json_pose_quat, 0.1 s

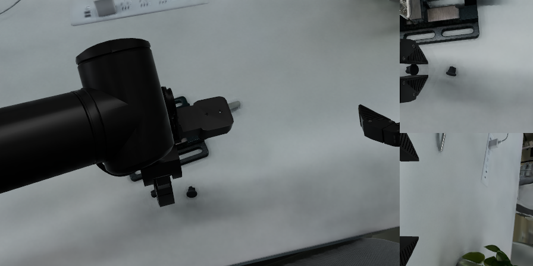R 485 -351 147, 79 21 -58, 26 -97 1, 108. L 444 22 44, 0 1 -100, -100 -5 0, 18. Camera 155 24 780, 46 -10 -88, -22 -98 0
{"right": {"position": [0.485, -0.351, 0.147], "rotation": [0.056, -0.881, -0.119, -0.454], "gripper": 0.108}, "left": {"position": [0.444, 0.022, 0.044], "rotation": [0.003, -0.724, 0.690, 0.001], "gripper": 0.018}}

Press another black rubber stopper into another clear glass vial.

{"left": {"position": [0.443, 0.021, 0.044], "rotation": [0.002, -0.723, 0.690, 0.001], "gripper": 0.010}}
